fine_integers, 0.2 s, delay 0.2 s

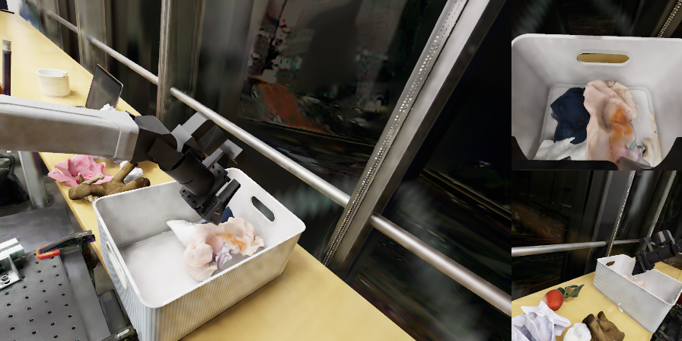R 565 4 152, 70 5 -71, 8 -100 1, 56. Camera 281 -387 560, 62 62 -49, 77 -60 22
56498,404,15185,-28857,-1178,-11789,5595

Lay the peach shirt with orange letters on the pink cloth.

58014,390,10223,-28791,-879,-11862,5538
